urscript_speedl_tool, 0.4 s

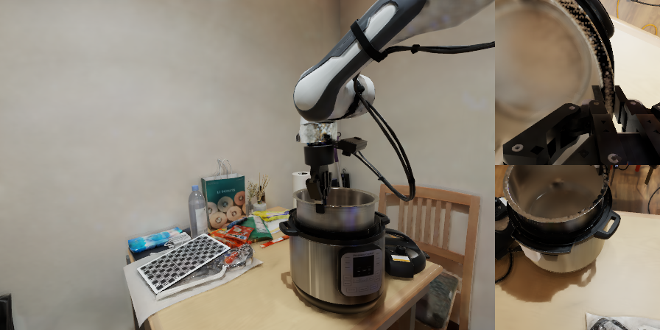R 181 216 609, 2 100 -4, -58 -2 -82, 15. Camera 515, -1 15 99, 100 6 0

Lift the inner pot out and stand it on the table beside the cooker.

speedl(in_tool([0.000, 0.000, -0.078, -0.01, -0.01, 0.01]), a=5)
rq_move(254)
